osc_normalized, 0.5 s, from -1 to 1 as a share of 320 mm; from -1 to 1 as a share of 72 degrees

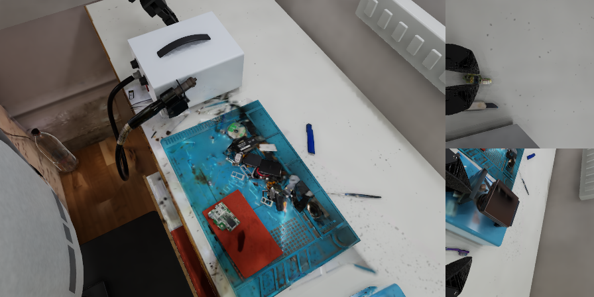R 372 -434 190, 73 35 -59, 40 -91 -4, 92. L 477 593 31, 47 -7 -88, -14 -99 1, 14. Camera 219 -189 710, 23 43 -87, 89 -46 0

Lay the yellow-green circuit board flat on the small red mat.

[0.000, 0.000, 0.000, 0.000, 0.000, 0.000, -1.00, -0.026, -0.011, 0.170, -0.001, -0.041, 0.000, 0.88]
